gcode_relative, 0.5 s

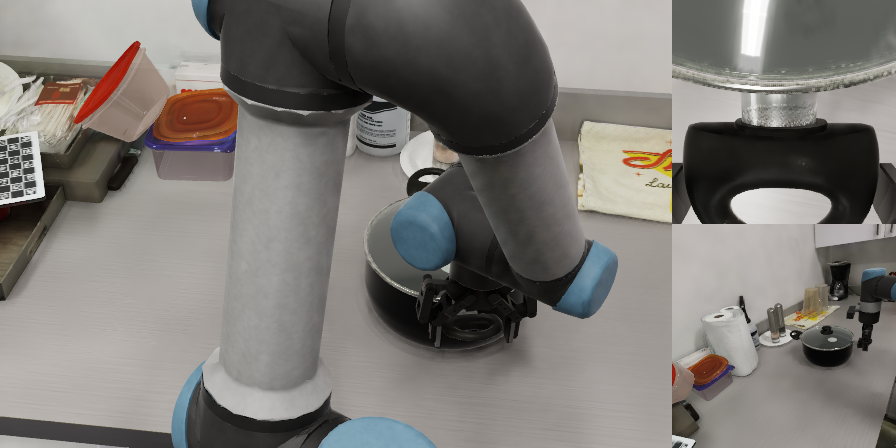R 402 -86 89, -1 0 -100, 20 -98 0, 85. Camera -498 -22 940, 79 10 -60, 12 -99 0

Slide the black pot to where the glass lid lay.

G91 G1 X1.4 Y0.3 Z0.8 A0.0 B0.0 C-0.6 S36.4
